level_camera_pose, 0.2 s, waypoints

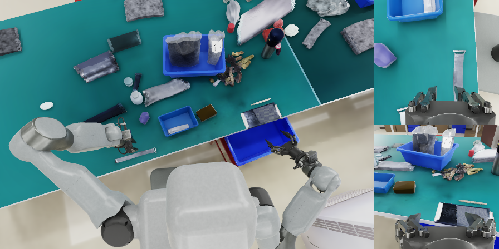R 408 1131 288, -42 56 71, 87 1 50, 89. L -286 1262 265, 20 98 7, 30 1 -95, 37. Camera 1326, -1 96 29, 100 1 0
R602783322458556571587501550089 L429815316520598507530501405037

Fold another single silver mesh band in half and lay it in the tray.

L415819308520598506530500405038
